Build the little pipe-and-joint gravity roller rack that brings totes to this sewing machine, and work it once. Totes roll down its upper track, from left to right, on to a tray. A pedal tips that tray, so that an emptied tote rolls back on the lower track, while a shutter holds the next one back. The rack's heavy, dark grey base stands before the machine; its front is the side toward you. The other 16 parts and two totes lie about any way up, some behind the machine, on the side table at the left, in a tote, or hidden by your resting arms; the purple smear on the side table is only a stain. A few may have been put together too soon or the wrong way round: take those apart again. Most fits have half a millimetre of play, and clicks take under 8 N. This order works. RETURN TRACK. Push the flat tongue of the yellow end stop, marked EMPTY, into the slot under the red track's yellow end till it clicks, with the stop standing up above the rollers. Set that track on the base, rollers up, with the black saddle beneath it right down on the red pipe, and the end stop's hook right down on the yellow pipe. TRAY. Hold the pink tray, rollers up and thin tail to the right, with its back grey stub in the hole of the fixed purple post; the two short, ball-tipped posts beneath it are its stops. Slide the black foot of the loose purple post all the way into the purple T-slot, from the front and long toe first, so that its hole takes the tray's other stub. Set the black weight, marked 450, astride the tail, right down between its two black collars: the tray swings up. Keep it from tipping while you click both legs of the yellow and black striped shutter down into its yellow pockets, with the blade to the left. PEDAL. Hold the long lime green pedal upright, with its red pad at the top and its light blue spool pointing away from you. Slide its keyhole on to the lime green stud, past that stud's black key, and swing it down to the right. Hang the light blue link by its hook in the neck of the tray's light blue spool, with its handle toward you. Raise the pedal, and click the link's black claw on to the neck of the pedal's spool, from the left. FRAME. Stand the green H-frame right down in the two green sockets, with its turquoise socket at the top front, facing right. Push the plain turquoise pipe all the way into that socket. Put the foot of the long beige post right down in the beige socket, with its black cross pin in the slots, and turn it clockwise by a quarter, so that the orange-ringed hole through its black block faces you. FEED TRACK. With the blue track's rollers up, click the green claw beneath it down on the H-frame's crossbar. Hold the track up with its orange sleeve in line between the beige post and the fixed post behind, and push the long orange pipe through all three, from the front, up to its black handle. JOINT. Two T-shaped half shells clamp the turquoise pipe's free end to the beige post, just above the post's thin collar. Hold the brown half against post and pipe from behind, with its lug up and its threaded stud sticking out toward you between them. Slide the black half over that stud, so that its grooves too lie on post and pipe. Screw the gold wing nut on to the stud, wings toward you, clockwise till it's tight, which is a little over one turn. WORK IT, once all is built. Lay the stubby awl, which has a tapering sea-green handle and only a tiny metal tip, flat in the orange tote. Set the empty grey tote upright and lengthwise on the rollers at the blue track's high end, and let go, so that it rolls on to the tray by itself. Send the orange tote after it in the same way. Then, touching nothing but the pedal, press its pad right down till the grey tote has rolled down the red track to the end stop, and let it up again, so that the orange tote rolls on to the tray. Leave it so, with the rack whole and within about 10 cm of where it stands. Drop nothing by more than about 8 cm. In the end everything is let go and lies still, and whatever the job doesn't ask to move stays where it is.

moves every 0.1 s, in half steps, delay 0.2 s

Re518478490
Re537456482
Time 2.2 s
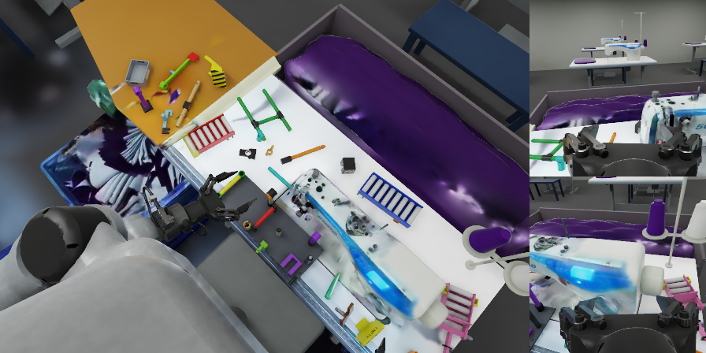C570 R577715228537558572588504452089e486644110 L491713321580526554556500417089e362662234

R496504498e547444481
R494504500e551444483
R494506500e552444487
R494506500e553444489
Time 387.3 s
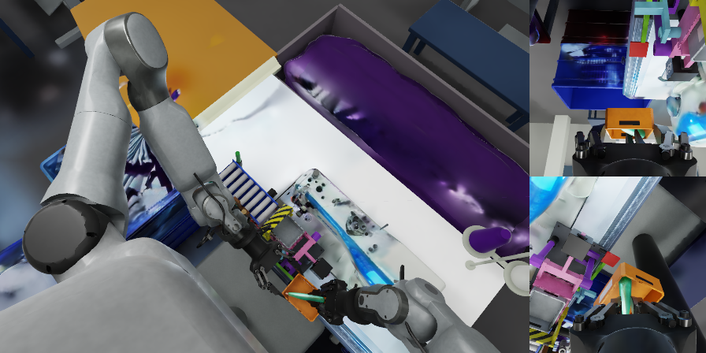C570 R527724254456589510482502402014e588597182 L520722258564550441568501574068e435627358

R500500500501500502516
R500500500500500500513
hold
hold
hold
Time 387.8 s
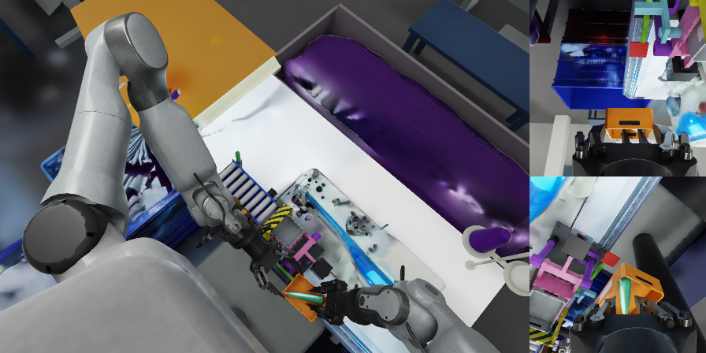C570 R527724254456589510482502402029e587597181 L520722258564550441568501574068e435627358

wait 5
R504492499
R509482498
R521458497
R533440495
R525460502
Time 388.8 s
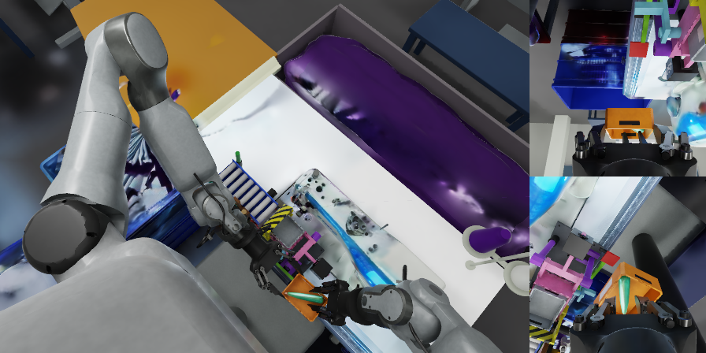C570 R528720253455589509483502401029e587596179 L520722258564550441568501574068e435627358

R512486505
hold
hold
hold
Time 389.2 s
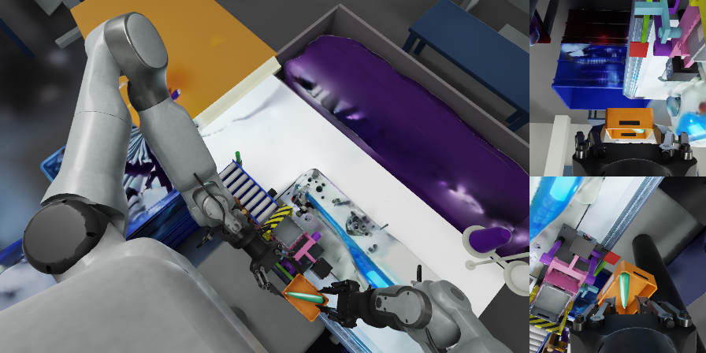C570 R531715254456589510482503402029e585594174 L520722258564550441568501574068e435627358

L455502512511510509490
L410506524523520520490
L418474557513510518490
L441444582499498511490
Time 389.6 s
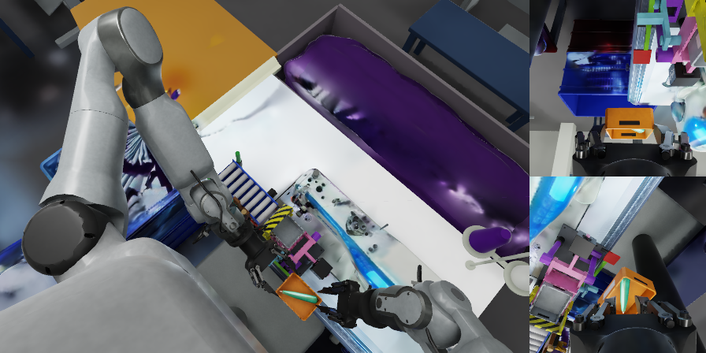C570 R531715253456589510482503402029e585594174 L511723260555559441573500568068e427620357

L458440605494486508490
L465444609492480507490
L468456617494484505490
L468468622494488505490
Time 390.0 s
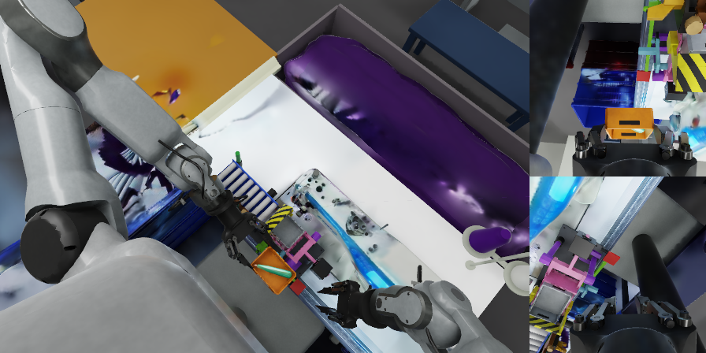C570 R531715253456589510482503402029e585594174 L499711281553561441568510572068e399605348

L470478631498496501490e452470462
L466486632503504500490e478476477
L465492635506508498490
L463494635506510495490
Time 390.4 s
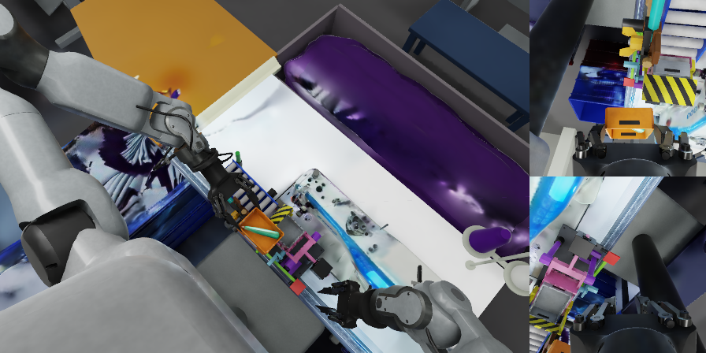C570 R531715253456589510482503402029e585594174 L492706301553560439568513572068e387601341

L463502635508508493490
L464506633511506491490
L462526612511502491490
L463542595511496491490e454578489
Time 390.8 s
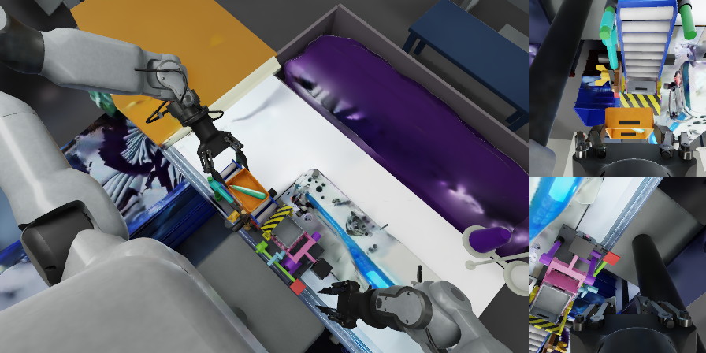C570 R531715253456589510482503402029e585594174 L484705326550560437575506566068e384604340

L469552550506492495490e448586482
L483550520502490496490
L487542498499494498490
L488542492497494500490
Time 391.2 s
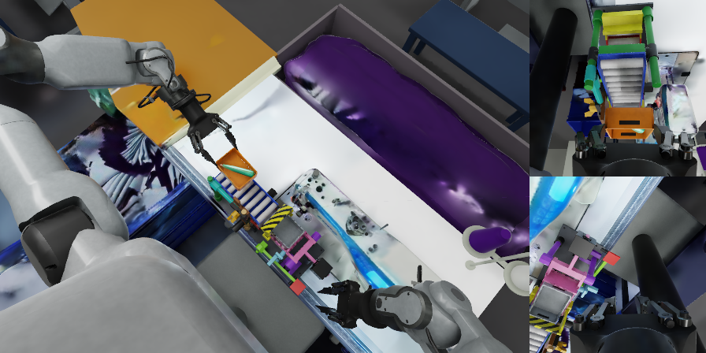C570 R531715253456589510482503402029e585594174 L477715338555560442573499569068e378616338

L495522497e481540487
L498508501e485528489
L504500505
hold
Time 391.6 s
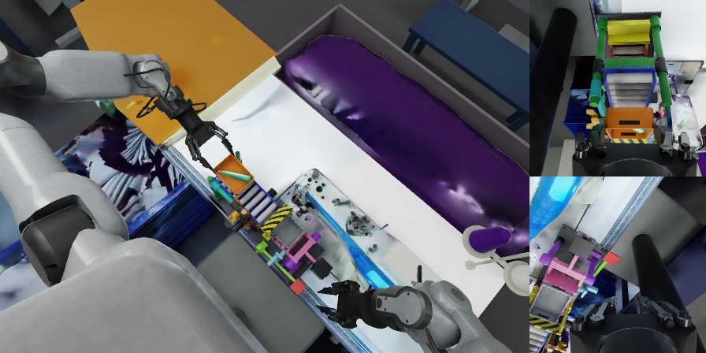C570 R531715253456589510482503402029e585594174 L476719337556560443572500570068e375621336

hold
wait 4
L500506500
L499512498
L502510499
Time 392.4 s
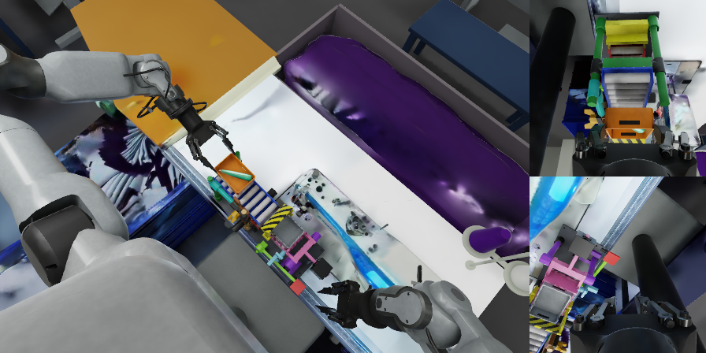C570 R531715253456589510482503402029e585594174 L476720337556560443571500570068e373626335

L503508500
L504508502e491526489
L504508502e496512495
L500512500
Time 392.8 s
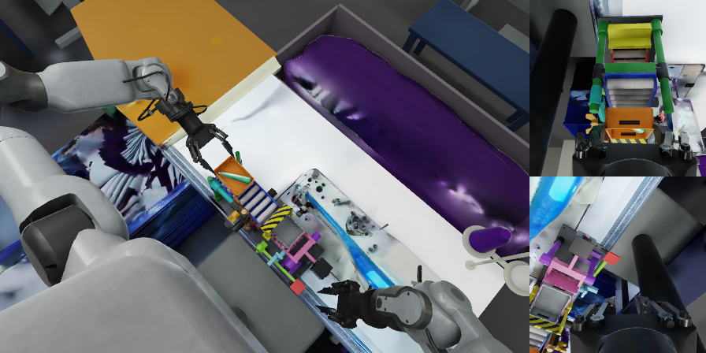C570 R531715253456589510482503402029e585594174 L476722336556560443571500570068e371632332

L500512500
L500512500
L501512502e493532485
L500514500e493534485
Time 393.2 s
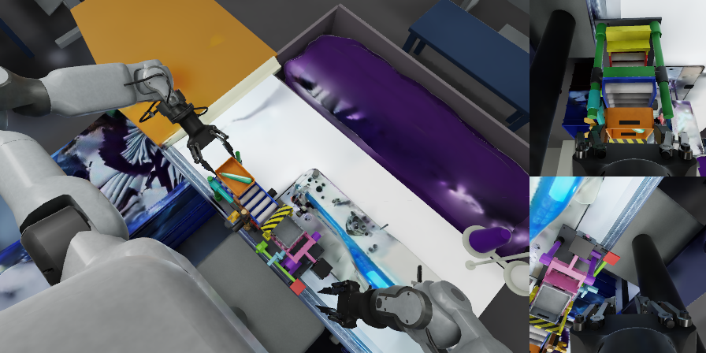C570 R531715253456589510482503402029e585594174 L476725337556560443571500570068e370637331

L504508502
L503508503
L503510503
L500512500
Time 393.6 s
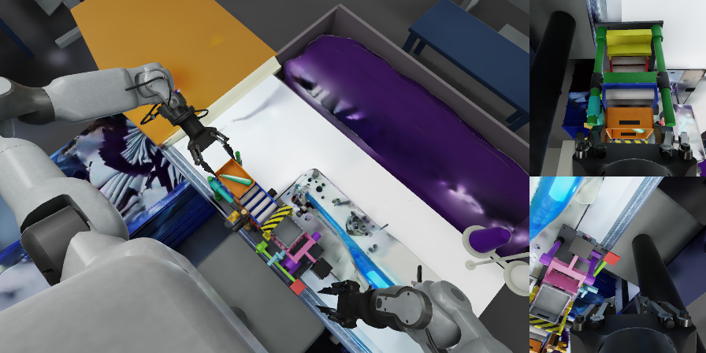C570 R531715253456589510482503402029e585594174 L476728337556560443571500570068e370643329

L500512500
L500514500
L502512499
L502506499
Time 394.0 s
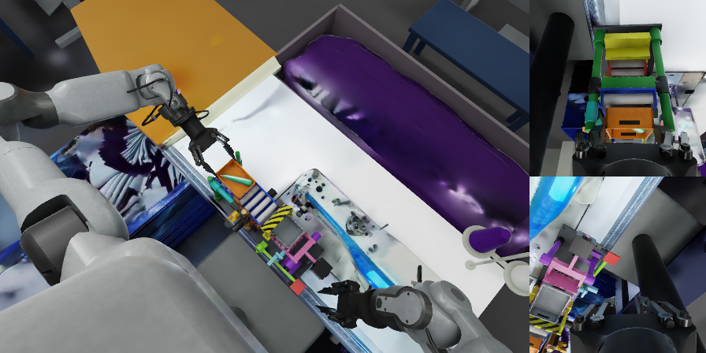C570 R531715253456589510482503402029e585594174 L476730337556560443571500570068e370645328

hold
hold
hold
hold
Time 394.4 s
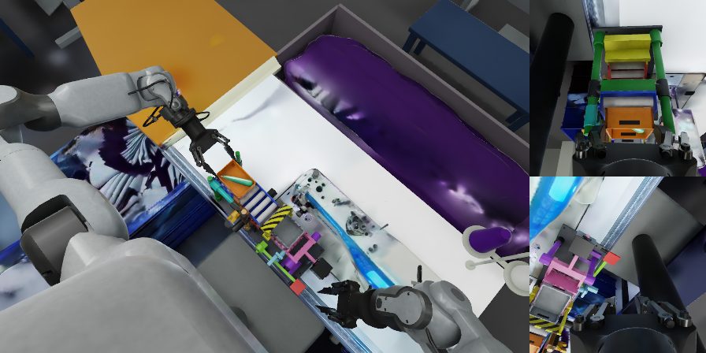C570 R531715253456589510482503402029e585594174 L476730337557560443571500570068e370646328

hold
L499500498502498499514
L499500498502498499505
hold
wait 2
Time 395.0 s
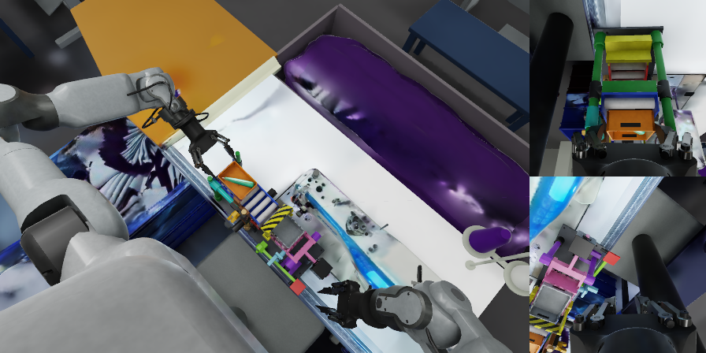C570 R531715253456589510482503402029e585594174 L476731336557560444571499571073e370645328

hold
hold
L497496505
L493492511498502501500
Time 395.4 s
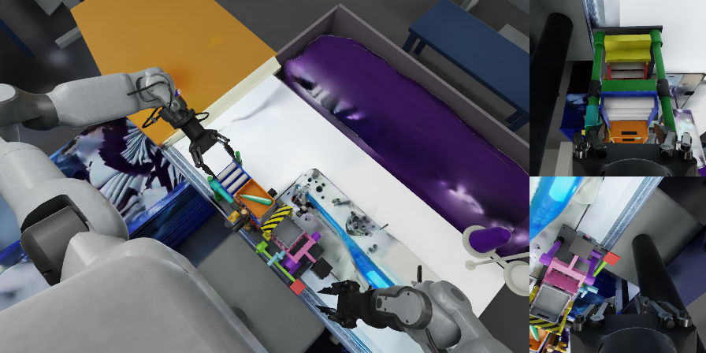C570 R531715253456589510482503402029e585594174 L476730337557560444571499571073e370645328

L481482521
L475472532
L480484523
L491498508
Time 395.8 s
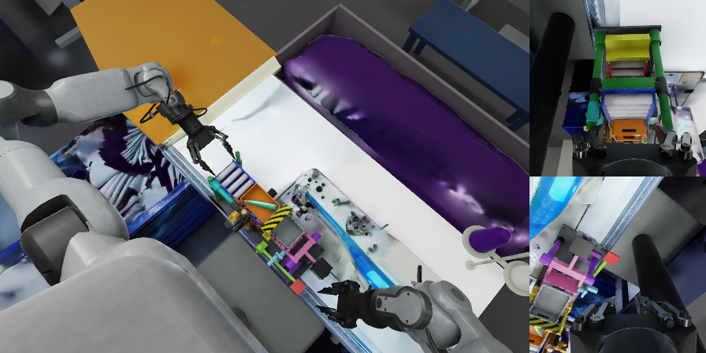C570 R531715253456589510482503402029e585594174 L473726340557559443571499570073e370643329

L496504498
hold
hold
hold
